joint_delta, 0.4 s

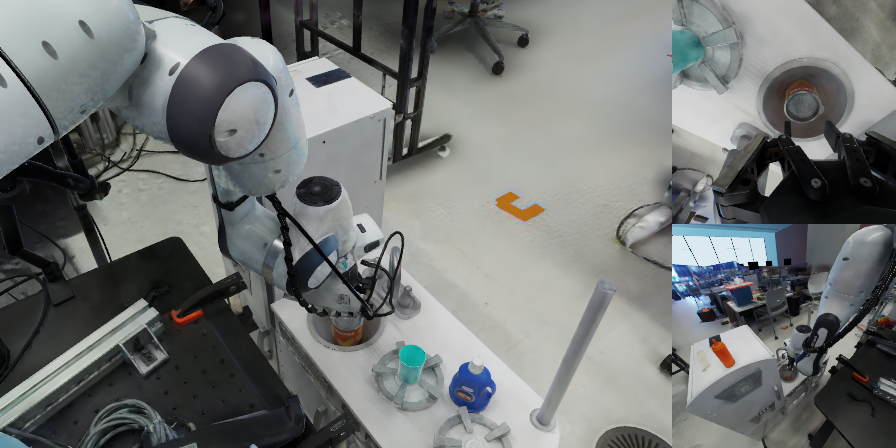R joints 18 79 1 -91 -2 184 -19, 585 217 81, 21 11 -97, -62 78 -5, 45. Camera 190 -365 924, 40 62 -67, 84 -54 0

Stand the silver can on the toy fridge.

R524530487546532466648501
